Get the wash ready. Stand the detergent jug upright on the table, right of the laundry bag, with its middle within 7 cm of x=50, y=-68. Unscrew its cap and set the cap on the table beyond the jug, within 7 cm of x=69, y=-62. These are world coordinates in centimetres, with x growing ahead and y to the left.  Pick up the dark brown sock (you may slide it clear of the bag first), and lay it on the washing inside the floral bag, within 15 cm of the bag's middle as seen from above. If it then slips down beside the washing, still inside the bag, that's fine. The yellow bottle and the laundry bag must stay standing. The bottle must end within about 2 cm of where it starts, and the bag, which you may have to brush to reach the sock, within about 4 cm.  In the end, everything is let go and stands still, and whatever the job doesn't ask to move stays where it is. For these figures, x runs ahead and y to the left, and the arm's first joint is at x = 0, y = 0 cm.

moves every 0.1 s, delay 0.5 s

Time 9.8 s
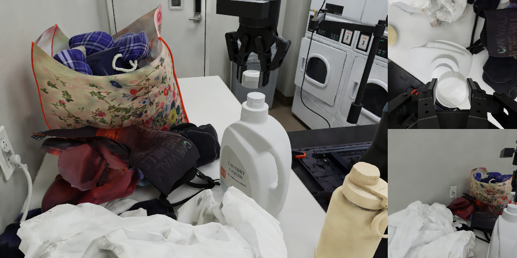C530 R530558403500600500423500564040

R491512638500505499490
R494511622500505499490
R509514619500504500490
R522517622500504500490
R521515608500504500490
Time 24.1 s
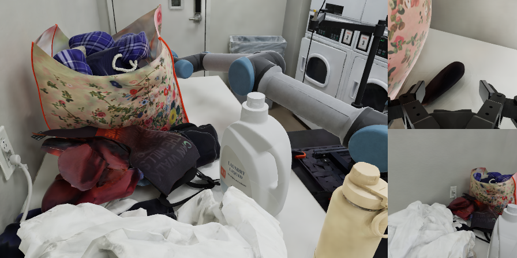C530 R426629530433543440433500575075

R496504496
R496504496499500501500
R495504495
R496503496
R496502496
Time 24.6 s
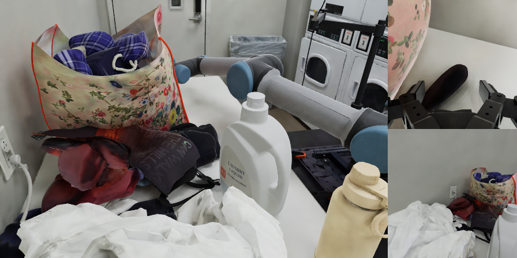C530 R423632526433543440433500575075

R497502497
R497502497
R497502497
R497502497
R498502497
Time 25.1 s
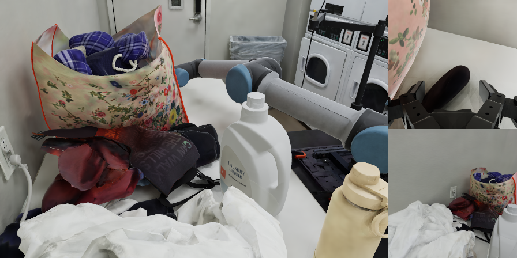C530 R421633524432542439433500575075

R498502497
R498502497
R497500497
R498501497
R498501497
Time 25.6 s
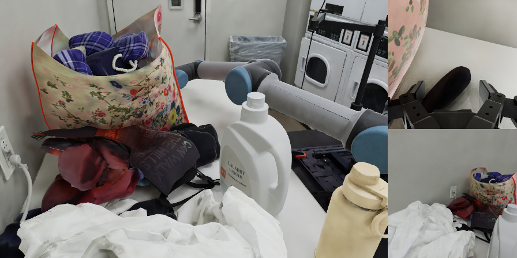C530 R420634523432542439433500575075

R498501497
R497500498
R497501497
R498501497
R498501497
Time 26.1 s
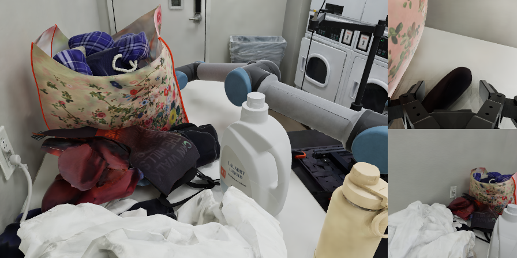C530 R419635522432542439433500575075

hold
R499498500
hold
hold
R500499500500500500460
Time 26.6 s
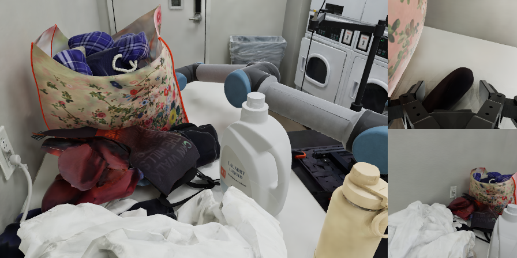C530 R418636521432542439433500575075

R500499500500500500460
R500499500500500500460
R500499500500500500460
R500499500500500500460
R500499500500500500466
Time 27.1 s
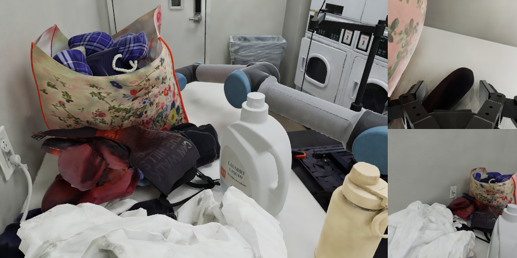C530 R418636521432542439433500575075

R500499500500500500478
R500499500500500500478
R500499500500500500478
hold
hold
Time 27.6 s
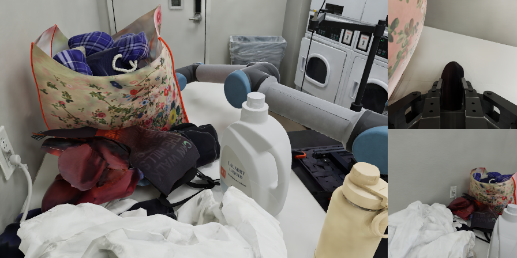C530 R418636521432542439433501575022

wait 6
R502497504501501500490
R509491514501503499490
R519483528501505499490
R530477539501508498490
R539473542502509498490
R544471540502510498490
R544473534502509498490
R537478526501508498490
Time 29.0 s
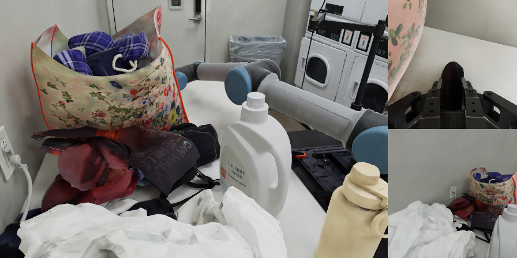C530 R420634523431542441435500576022

R526486516501505499490
R512494508
R504499504
R501500503
R501501502
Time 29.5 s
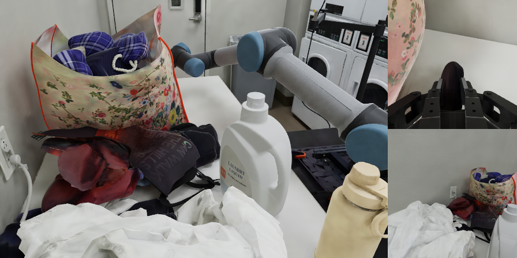C530 R437622539426546451446500584022

R501500502
R501500502
R501500502
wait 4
R500486502500501499490
R502449506501504497490
R508398509502507495490
